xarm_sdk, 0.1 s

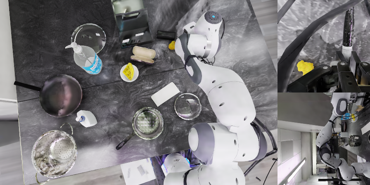R 663 -214 66, 0 1 -100, -88 48 1, 11. Camera 364 145 935, 15 -2 -99, -23 -97 -2
arm.set_servo_cartesian([663.4, -213.8, 65.9, 179.5, 0.3, -118.8])
arm.set_gripper_position(104)

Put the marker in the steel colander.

arm.set_servo_cartesian([636.3, -176.1, 94.1, 179.6, 0.3, -118.8])
arm.set_gripper_position(2)
